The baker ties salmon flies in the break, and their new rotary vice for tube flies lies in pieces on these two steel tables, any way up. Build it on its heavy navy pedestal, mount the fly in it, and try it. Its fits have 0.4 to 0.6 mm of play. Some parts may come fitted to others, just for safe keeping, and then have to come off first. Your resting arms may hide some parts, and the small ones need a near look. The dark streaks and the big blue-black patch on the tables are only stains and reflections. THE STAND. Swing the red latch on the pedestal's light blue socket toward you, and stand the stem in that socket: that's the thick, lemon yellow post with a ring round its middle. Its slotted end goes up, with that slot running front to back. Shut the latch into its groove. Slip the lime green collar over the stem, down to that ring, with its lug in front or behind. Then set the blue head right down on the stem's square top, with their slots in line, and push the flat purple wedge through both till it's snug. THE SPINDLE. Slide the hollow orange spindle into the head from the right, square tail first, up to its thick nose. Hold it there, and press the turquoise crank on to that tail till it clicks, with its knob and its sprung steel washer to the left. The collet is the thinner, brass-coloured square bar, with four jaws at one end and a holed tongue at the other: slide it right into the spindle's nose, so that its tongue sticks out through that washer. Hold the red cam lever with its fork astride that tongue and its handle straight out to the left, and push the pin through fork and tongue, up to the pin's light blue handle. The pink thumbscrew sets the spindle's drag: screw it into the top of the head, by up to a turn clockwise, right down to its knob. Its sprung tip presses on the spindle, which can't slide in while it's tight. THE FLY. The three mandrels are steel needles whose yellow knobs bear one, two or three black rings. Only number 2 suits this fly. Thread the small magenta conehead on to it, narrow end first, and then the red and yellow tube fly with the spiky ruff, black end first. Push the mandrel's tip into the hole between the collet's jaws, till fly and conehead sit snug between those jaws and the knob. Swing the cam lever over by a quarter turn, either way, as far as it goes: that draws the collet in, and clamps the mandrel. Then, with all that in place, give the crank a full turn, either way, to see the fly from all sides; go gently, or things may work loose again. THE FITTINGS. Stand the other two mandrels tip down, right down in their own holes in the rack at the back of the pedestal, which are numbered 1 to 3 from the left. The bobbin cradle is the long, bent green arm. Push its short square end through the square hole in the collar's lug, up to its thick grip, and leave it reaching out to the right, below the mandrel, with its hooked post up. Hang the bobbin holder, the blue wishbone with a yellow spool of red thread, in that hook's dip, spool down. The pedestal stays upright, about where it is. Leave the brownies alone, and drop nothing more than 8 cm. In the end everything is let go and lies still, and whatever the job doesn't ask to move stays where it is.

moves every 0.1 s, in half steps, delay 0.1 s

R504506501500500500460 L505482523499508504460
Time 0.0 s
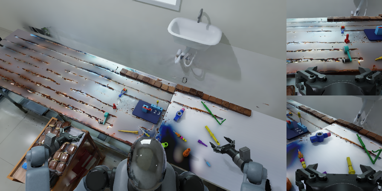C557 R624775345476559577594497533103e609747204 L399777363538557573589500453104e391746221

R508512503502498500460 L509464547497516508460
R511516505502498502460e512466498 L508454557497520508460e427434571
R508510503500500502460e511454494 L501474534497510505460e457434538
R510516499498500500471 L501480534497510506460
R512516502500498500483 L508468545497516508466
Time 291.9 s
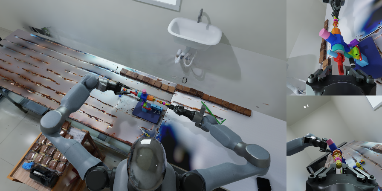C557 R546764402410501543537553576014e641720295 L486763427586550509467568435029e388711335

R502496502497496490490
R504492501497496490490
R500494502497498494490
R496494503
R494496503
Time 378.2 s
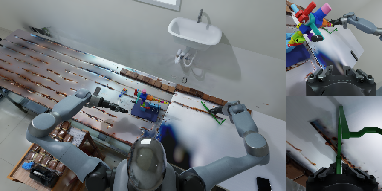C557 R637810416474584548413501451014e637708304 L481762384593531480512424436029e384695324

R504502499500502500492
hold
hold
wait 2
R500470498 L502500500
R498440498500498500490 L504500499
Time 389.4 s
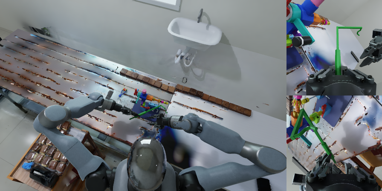C557 R512756364425558532507556417030e637693289 L501766380593531479511424435015e395687332

R494512458474508528500
R496512468474508528500
R496510472474508528500
R497510480474508528500
R498510486471506526500
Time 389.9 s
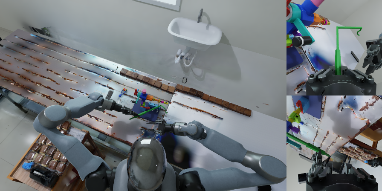C557 R510758356414544527489535407030e642705282 L501766380593531479511424436015e395687332

R499512494471504526500
R502512502471504526500
R505514507469504524500
R504514514471504524500
R504514518471502522500
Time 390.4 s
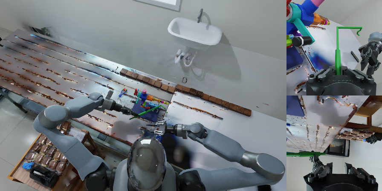C557 R510759355406526520480504402030e642708285 L501766380593531479511424436015e395687332

R505516520469500522500
R504514528469500522500
R504514532469500521500
R505514538470498520500
R506514542470496520500
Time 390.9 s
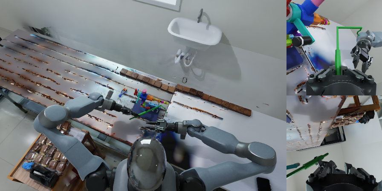C557 R510760360402512514483475405030e639707297 L501766380593531479511424436015e395687332

R506516546469496521500
R506514546469494521500
R506514546470492518500
R506514546470492518500
R506514542472494516500
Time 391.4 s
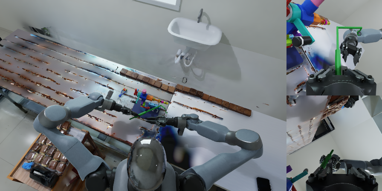C557 R511761371400495507497448415030e633710313 L501766380593531479511424436015e395687332

R505514536476494513500
R504510530481494511500
R502508518491496505500
R502506514491498505500
R502504514489496506500
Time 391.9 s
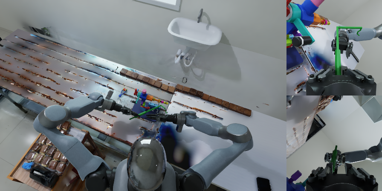C557 R512763378401486503507434425030e628715323 L501766380593531479511424436015e395687332

R502506512491496505500
R502504512493498505500
R501506510492496503500
R501504510492496503500
R500502512493498505500e497524505
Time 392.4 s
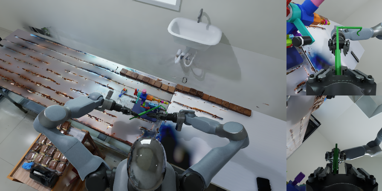C557 R512764380402482501512429431030e625718326 L501766380593531479511424436015e395687332

R499504508494498503500e502524500
R503504504
R505502503
R502502500
hold
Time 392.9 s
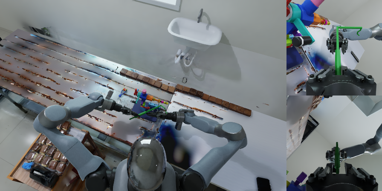C557 R512764382402481501514427433030e625721327 L501766380593531479511424436015e395687332

hold
R484498502
R473496506
R472496504
R478498499
R478498499
R477496497e500508500
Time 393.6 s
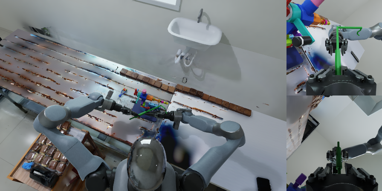C557 R508763383402481501514427433030e623721329 L501766380593531479511424436015e395687332

R482496499e502510498
R488498498
R490498497
R488498498
R488498498
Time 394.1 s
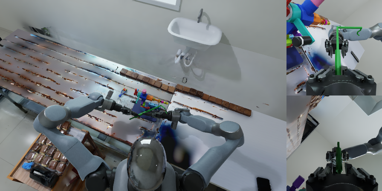C557 R504763383402481501514427433030e623723329 L501766380593531479511424436015e395687332

R488498498
R492500499500502500475
R494500499500502500475
R498498498498500500484
R500500500498500500492
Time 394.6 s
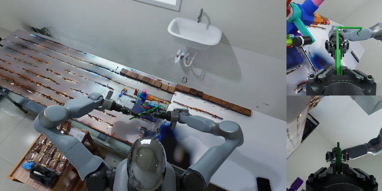C557 R503762383402481501513427433015e623723330 L501766380593531479511424436015e395687332

R500500500500500500492
R500500500500500500492
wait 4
L502500500500500500514
L502500500500500500512
L500500500500500500510
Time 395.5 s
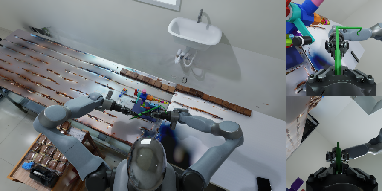C557 R503762383402481501513427433015e623723330 L501766380593531479511424436020e395687332

hold
hold
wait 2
L473492506
L445480514
L428474522
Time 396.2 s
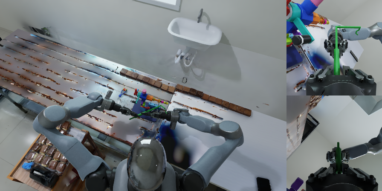C557 R503762383402481501513427433015e623723329 L498765380593531478510424436026e394687331

L456484516
R516510510490510501490 L472500518505498495529
R531520522480520505490 L476510517509498489529
R540532523475524506490 L480526531516494482521e471562506
R537532521475524506490 L493536537521494477506e474574514
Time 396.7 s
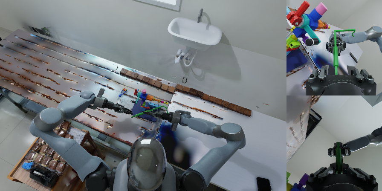C557 R507765386403479512509422438015e625724326 L488763384595527481507427432051e391690329

R537528521477524505490 L497538539528498480500
R539528521477524505490 L495534539532500485500
R539530519477524505490 L500528542536506495500
R537530519475524506490 L504528540535510501500
R537530519475524506490 L510520545535516505500e528524539
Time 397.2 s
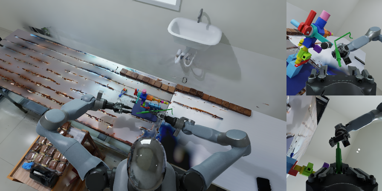C557 R517772393410480538501410456015e631727319 L488771394597519485497448415054e390703335

R537528521477524505490 L511524547535518507500e532524540
R537528521477524505490e510494483 L518520554536518509500
R537528521477522505490e508492485 L520522554532518512500
R537528519476522503490 L524520557532520512500
R537526521477524505490 L524522559530520512500
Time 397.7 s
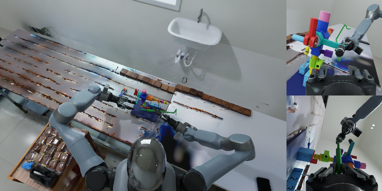C557 R526779399421487560497403476015e634727313 L493777404592531476484475405054e401706346

R519514509486514504490 L516514540519512507500
R515512508488510504490 L513510535515510506500e527522522
R520514513486514502490 L511514533515512508500e529524522
R520516511488514502490e500490500 L521510533517512506500
R511510507490508503490e497490506 L512508527513508504500
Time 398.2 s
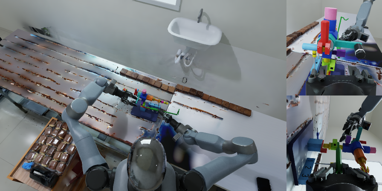C557 R533783403431495572498400491015e636727310 L498781413586542470472490405054e412711355

R501504506494504503490 L509510519508506503500
R495502507496504501490 L510510513506504503500
R491504505 L509510509506504503500
R492502503498502500490 L507506507504504501500
R495504505 L507506507504502501500
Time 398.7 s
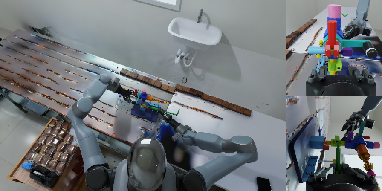C557 R533784405435497576498400495015e635726311 L500783417583547469467496406054e418712358

R494504503496502501490 L507506507504502501500
R495502505 L507506505
R497500505498502502490 L507506505504502501500
R497500505e494492513 L505504503
Re495492511 L503502504
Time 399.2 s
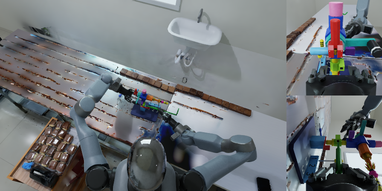C557 R533785406436498577499400497015e635726312 L502784418582548469466498406054e420713359

hold
hold
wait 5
L508504497
L517510494
L523512489
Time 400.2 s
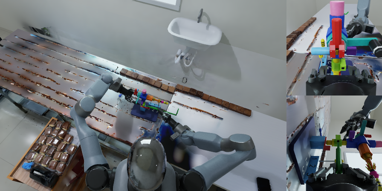C557 R532785406436498577499400497015e634726313 L503785418582549470466499406054e420713359

L519512489
L513512492
L511510492
L509508493
L509506495
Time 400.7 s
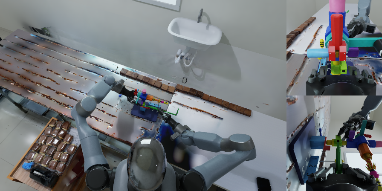C557 R532785406436498577499400497015e634726313 L507787417582548470466499406054e421713360

L509506495
L509508495
L507508493
L503504495498502502472
L499502496498502502472
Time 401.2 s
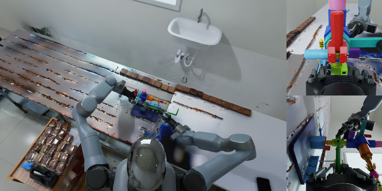C557 R532785406436498577499400497015e634726313 L509789415582549469465499406048e422713360

L500500500500500500479
L498500502500498500487
L498500502500500500487
L498500500500500500487
hold
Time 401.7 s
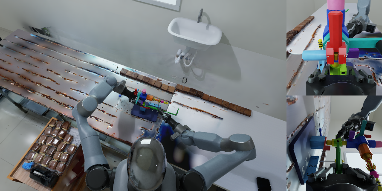C557 R532785406436498577499400497015e634726313 L509789415581549468465499406040e422713360

hold
hold
hold
R494498503498500498490
R491498505
R488498504
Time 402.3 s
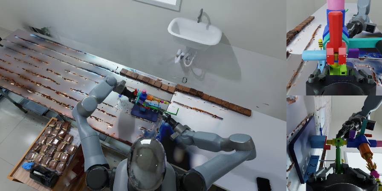C557 R532785407436499577499400498015e634725314 L509789415581549469465499406040e422713360

R490500501
R492502501
R492504499
R494504499
R494502499
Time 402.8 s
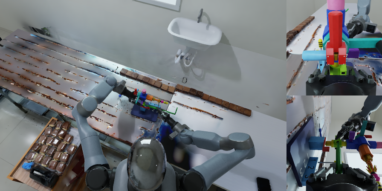C557 R530785408436499577499400498015e633725315 L509789415582549469465499406040e422713360

R492502501
R490502501
R490502501
R496500501
hold
hold
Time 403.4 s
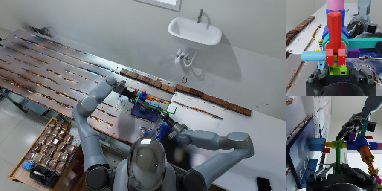C557 R529785408436499577498400498015e632726316 L509789416582549469465499406040e422713360

hold
R486500504
R477500507
R480500505
R484500504
R484500504
R484500504
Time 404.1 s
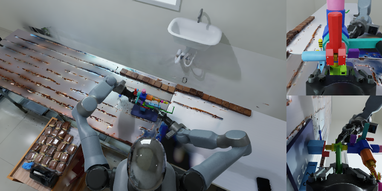C557 R524785409436500577498400498015e630726320 L509789415582549469465499406040e422713360

R488500504
R490500503
R490500503e492492513
R490500503e490492514
R492500503
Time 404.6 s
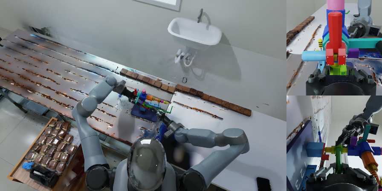C557 R522785410436500577499400498015e629726322 L509789415582549469465499406040e422713360

R494500503
R496500503
R496500501
R496500501
R496500501
R496500501
R496500501
R496500501
R496500501
R496500501
R496500501
R496500501
R496500501
R496500501
R496500501500500498514 L500500500500500500514
R496500501500500498512 L500500500500500500512
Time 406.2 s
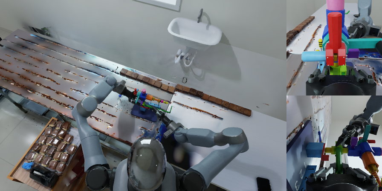C557 R521785411436500577498400498015e628726322 L509789415582549469465499406040e422713360

R517498477500500500509 L477486509500500500510
R540500454 L452470519
R535504461 L457474524
R517500477 L461486526502488500482
R510496484 L459494522500480498482
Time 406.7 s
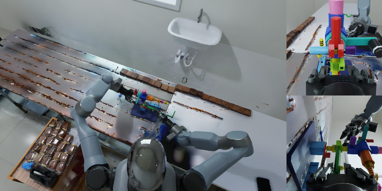C557 R526785405436500577498400498025e632725317 L502785418582549470467499406046e418712358

R511502488 L443506524500470498487
R505502491 L447518524500464498500
R505500491 L450522517500462498500
R505500491 L452522515498462498500e426496448
R505500493 L452522515497462496500e430500447
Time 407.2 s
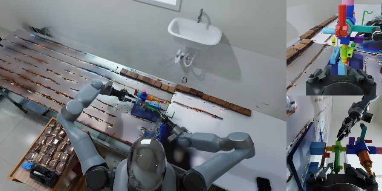C557 R528785403436500577498400498025e633725315 L489788426588548496495500400034e405709350

R503500494 L454520516499462496500
R505500493 L454522516499462496500
R505500491 L454520516499462496500
R507500489 L452522517500462498500
R506500485 L454520518500460498500
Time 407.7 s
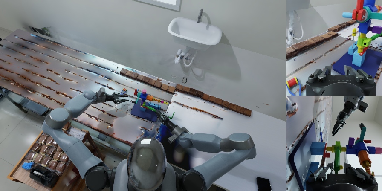C557 R528785401436500577498400498025e634724314 L476794433585545528531500405034e390709338

R506500483 L454522516499462496500
R507500481 L454524515497462496500
R507500481 L450524519497460496500
R508500483 L456518518499464496500e473520467
R505500489 L473514508500478498500e481518478
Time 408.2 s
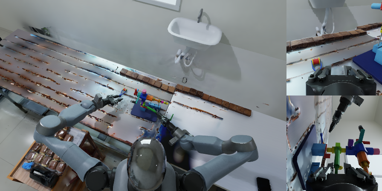C557 R529785397436500577498400498025e635724311 L463799440570543557563499422034e383711329

R505500489 L479514507500482498500
R505500489 L476512513500478498500
R507500489 L473514510500478498500
R505500491 L481510507500484498500
R505500491 L487510508500488498500
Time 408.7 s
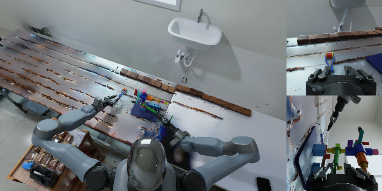C557 R530785395436500577498400498025e636724310 L456802443559542569576499435034e380714326

R503500492 L491510511500492498500
R503500494 L495510511500494498500
R503500494 L493506511500494500500
R505500493 L491506511500494500500
R503500495 L493506511500494500500
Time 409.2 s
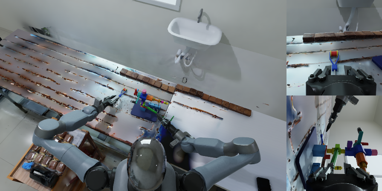C557 R531785394436500577498400498025e637724308 L455804445555541573580498441034e380715327

R503500495 L493506509500494500500
R503502495 L495504507
R503502495 L499502504
L497500505
L497500505
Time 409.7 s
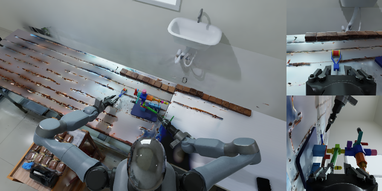C557 R531785393436500577498400498025e637724308 L454805446553541574582498442034e381715327

L496500503
hold
hold
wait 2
L505518509
L510532517
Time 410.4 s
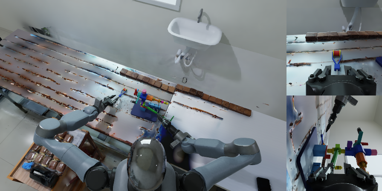C557 R531785393436500577498400498025e637724308 L454806447553541574582498443034e382716329

L510538517
L504524512
L506514511
L510510515
L510508515
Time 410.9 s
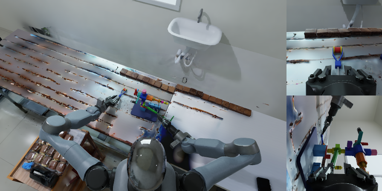C557 R531785393436500577498400498025e637724308 L456811451553541574582498443034e385718334

L508506511
L505506509
L507506507
L507506507
L507504507
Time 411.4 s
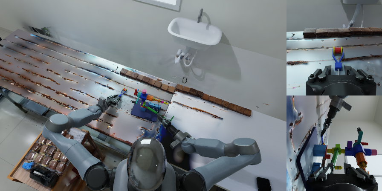C557 R531785393436500577498400498025e637724308 L458813453553541574582498443034e387719337

L507504507
L503502504500500500473
L502502500500500500473
L500500500500500500481
L500500500500500500491
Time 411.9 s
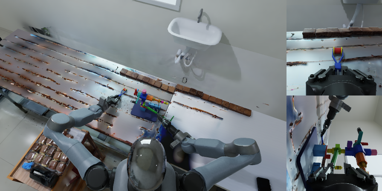C557 R531785393436500577498400498025e637724308 L459814454553541574582498443017e388720338

L502500498500500500491
L502500498500500500491
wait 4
L500500500500500500514
L500500500500500500512
L500500500500500500509
hold
